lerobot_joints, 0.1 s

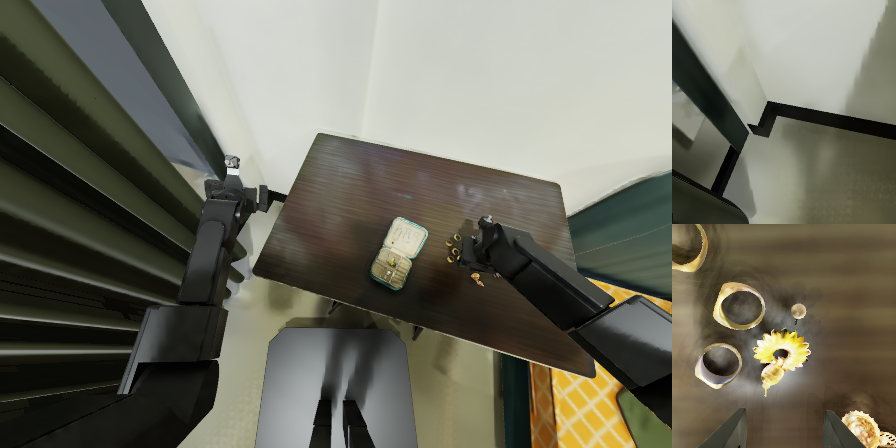R joints -8 40 35 -87 -54 -40 68, 430 -346 31, 1 0 -100, -30 -95 0, 34. L joints 6 -9 0 86 -1 0 -36, 605 280 132, 83 11 -55, 2 -99 -17, 99. Torso joints 13. Base. Camera 215 27 643, 48 -1 -88, 1 -100 2
{"right_j1.pos": -8.2, "right_j2.pos": 40.3, "right_j3.pos": 34.6, "right_j4.pos": -87.1, "right_j5.pos": -54.1, "right_j6.pos": -40.0, "right_j7.pos": 67.8, "right_grip.pos": 34, "left_j1.pos": 5.6, "left_j2.pos": -9.0, "left_j3.pos": 0.4, "left_j4.pos": 86.3, "left_j5.pos": -0.8, "left_j6.pos": -0.2, "left_j7.pos": -35.8, "left_grip.pos": 99, "t1.pos": 13.5, "forward.pos": 0.0, "left.pos": 0.0, "turn_left.pos": 0.0}

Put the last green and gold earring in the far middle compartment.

{"right_j1.pos": -8.2, "right_j2.pos": 40.3, "right_j3.pos": 34.8, "right_j4.pos": -87.0, "right_j5.pos": -54.2, "right_j6.pos": -39.7, "right_j7.pos": 67.4, "right_grip.pos": 34, "left_j1.pos": 5.6, "left_j2.pos": -9.0, "left_j3.pos": 0.4, "left_j4.pos": 86.3, "left_j5.pos": -0.8, "left_j6.pos": -0.2, "left_j7.pos": -35.8, "left_grip.pos": 99, "t1.pos": 13.5, "forward.pos": 0.0, "left.pos": 0.0, "turn_left.pos": 0.0}
